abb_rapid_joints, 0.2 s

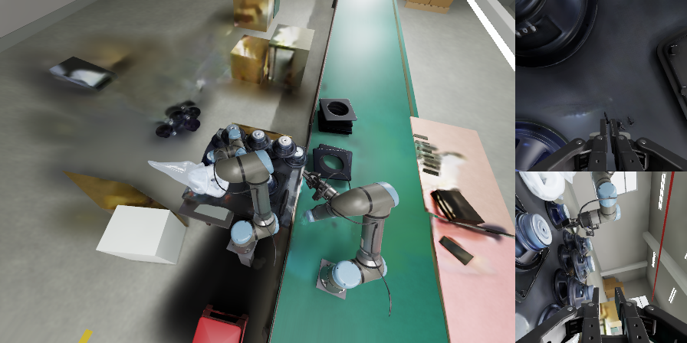R joints -54 -124 -131 74 117 -77, 475 52 249, 44 90 0, 22 -11 97, 24. L joints -49 -113 -106 -51 92 69, 514 554 62, 0 0 -100, -48 -88 0, 7. Camera -263 91 1304, 51 19 -84, 37 -93 1
T_ROB_R: MoveAbsJ [-54.0,-124.3,-130.8,73.8,117.0,-76.6], vmax, fine, tool0;
T_ROB_R: g_MoveTo 23.5;
T_ROB_L: MoveAbsJ [-49.2,-112.6,-106.3,-50.8,91.6,69.1], vmax, fine, tool0;
T_ROB_L: g_MoveTo 7.4;

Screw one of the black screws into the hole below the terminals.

T_ROB_R: g_MoveTo 24.0;
T_ROB_L: MoveAbsJ [-49.3,-112.7,-106.3,-50.9,91.7,69.0], vmax, fine, tool0;
T_ROB_L: g_MoveTo 0.0;
